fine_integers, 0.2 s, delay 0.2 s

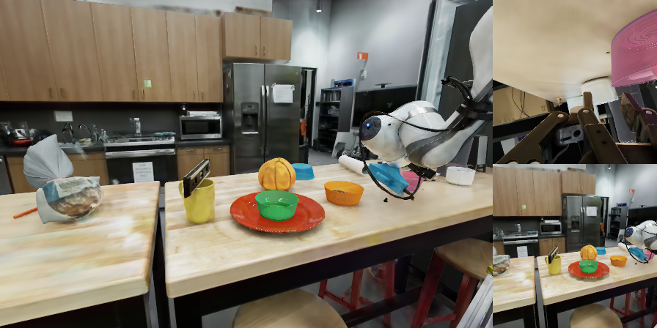R 287 -346 69, -19 -84 -51, 91 -35 24, 34. Camera 45 582 299, 78 -58 -24, -60 -80 -1
28669,-34551,6863,19219,11387,-8744,3404

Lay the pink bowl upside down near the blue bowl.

29627,-35404,5567,18925,11242,-8784,3384
